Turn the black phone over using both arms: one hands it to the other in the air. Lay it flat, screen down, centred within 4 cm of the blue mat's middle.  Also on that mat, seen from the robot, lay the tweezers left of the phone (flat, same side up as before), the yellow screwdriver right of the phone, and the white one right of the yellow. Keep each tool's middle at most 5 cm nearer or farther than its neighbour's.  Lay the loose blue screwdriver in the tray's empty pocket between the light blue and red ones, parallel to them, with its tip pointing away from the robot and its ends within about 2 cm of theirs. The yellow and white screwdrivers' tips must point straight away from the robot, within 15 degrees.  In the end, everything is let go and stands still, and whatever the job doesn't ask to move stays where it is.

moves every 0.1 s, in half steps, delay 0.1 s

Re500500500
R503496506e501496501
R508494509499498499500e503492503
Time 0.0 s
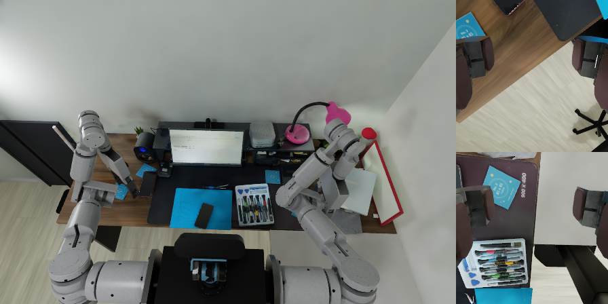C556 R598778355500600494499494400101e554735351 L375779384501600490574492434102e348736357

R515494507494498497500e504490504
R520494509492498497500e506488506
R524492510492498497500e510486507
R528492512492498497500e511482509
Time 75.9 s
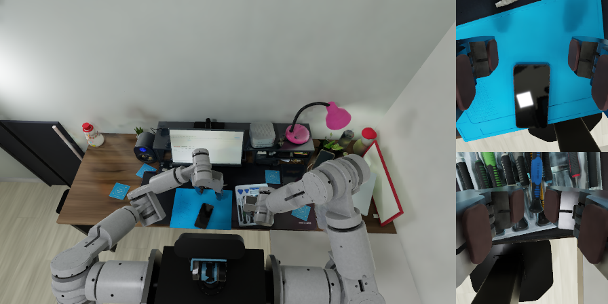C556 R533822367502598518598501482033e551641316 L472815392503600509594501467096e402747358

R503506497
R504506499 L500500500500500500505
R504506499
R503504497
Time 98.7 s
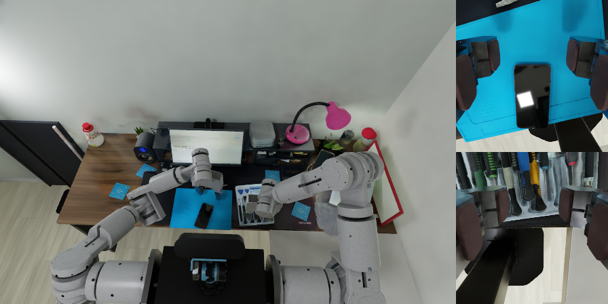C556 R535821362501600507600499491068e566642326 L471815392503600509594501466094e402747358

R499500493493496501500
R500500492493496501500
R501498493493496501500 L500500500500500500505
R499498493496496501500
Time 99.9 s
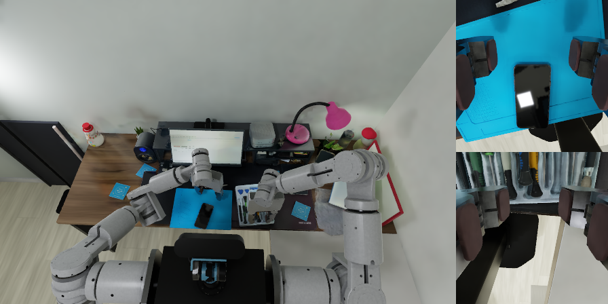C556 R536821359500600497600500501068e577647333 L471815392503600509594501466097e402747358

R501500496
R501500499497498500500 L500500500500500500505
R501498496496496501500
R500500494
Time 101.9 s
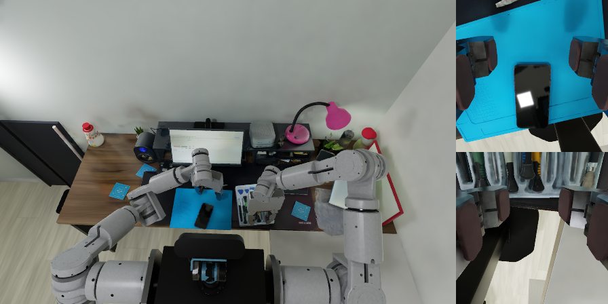C556 R536821357500600493600501504068e578648334 L471815392503600509594501466097e402747358

hold
L500500500500500500505
hold
hold
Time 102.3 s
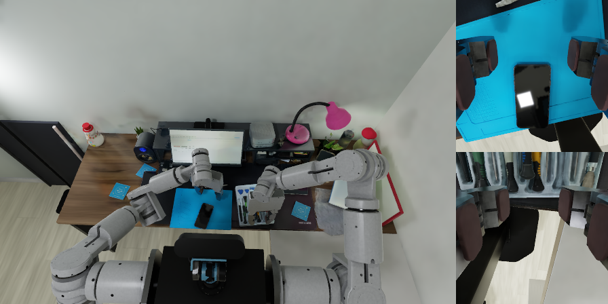C556 R536821357500600493600501504068e578648334 L471815392503600509594501466093e402747358

L500500500500500500506
hold
hold
L500500500500500500507
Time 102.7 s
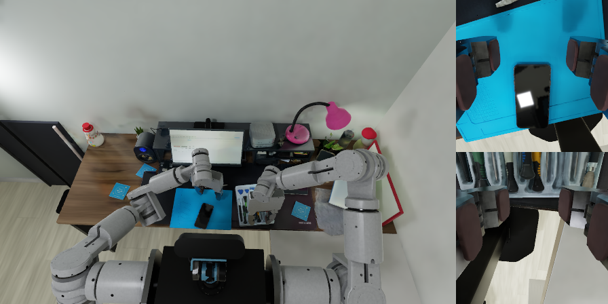C556 R536821357500600493600501504068e578648334 L471815392503600509594501466094e402747358

hold
hold
L500500500500500500505
hold
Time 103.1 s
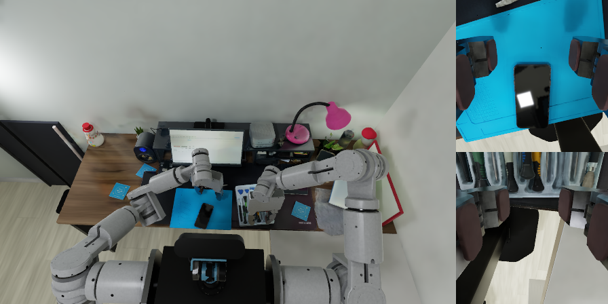C556 R536821357500600493600501504068e578648334 L471815392503600509594501466095e402747358

hold
L500500500500500500505
hold
hold
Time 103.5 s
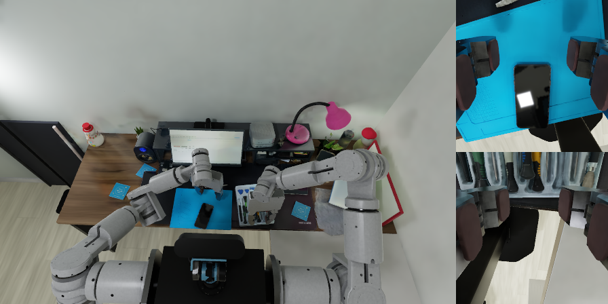C556 R536821357500600493600501504068e578648334 L471815392503600509594501466094e402747358

hold
hold
hold
hold
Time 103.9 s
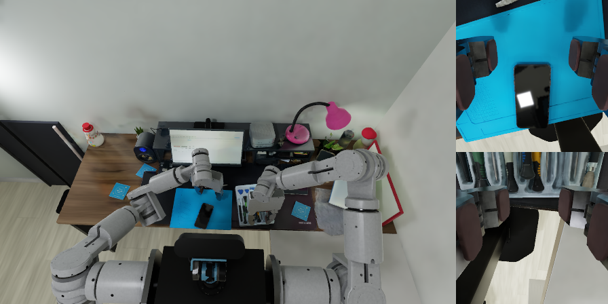C556 R536821357500600493600501504068e578648334 L471815392503600509594501466097e402747358

hold
L500500500500500500505
hold
hold
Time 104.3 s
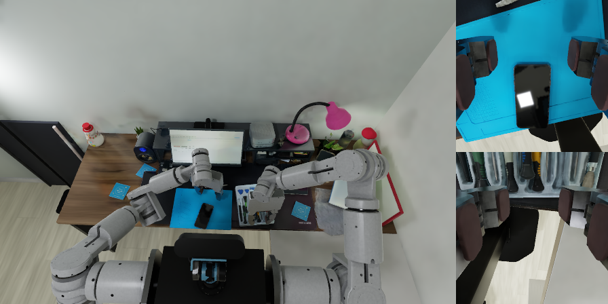C556 R536821357500600493600501504068e578648334 L471815392503600509594501466094e402747358

L500500500500500500506
hold
hold
L500500500500500500507
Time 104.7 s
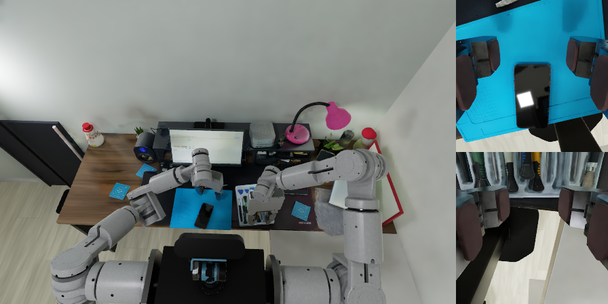C556 R536821357500600493600501504068e578648334 L471815392503600509594501466094e402747358

hold
hold
L500500500500500500505
hold
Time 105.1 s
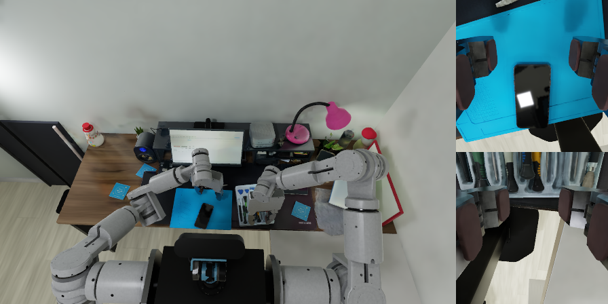C556 R536821357500600493600501504068e578648334 L471815392503600509594501466095e402747358

hold
L500500500500500500505
hold
hold
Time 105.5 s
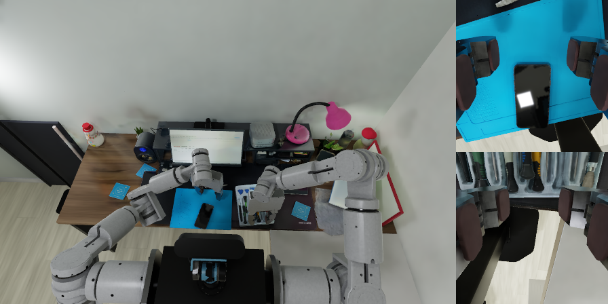C556 R536821357500600493600501504068e578648334 L471815392503600509594501466094e402747358

hold
hold
hold
hold
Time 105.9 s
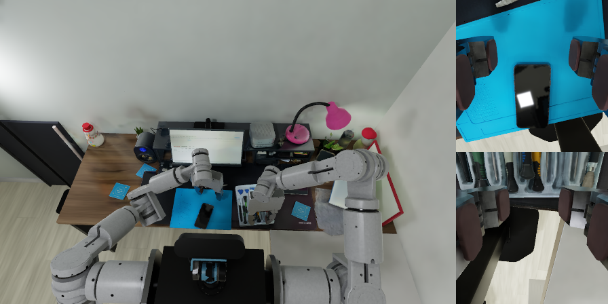C556 R536821357500600493600501504068e578648334 L471815392503600509594501466097e402747358

hold
L500500500500500500505
hold
hold
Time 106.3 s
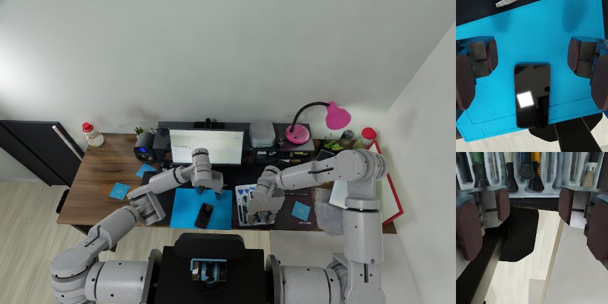C556 R536821357500600493600501504068e578648334 L471815392503600509594501466093e402747358

L500500500500500500507
hold
hold
L500500500500500500506
